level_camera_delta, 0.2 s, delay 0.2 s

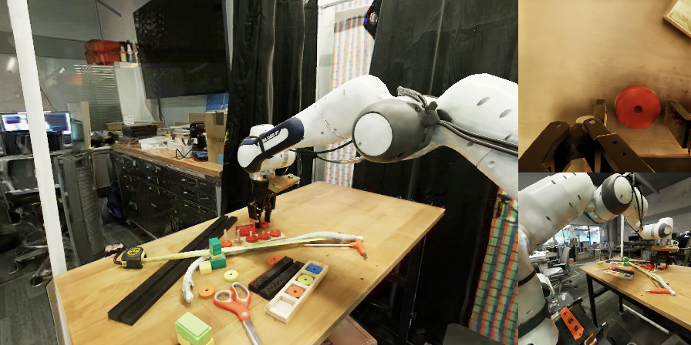R 1 411 872, 0 100 0, -59 0 -80, 50. Camera 423, -1 25 97, 100 3 0

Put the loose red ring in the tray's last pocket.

R502495498500500500499
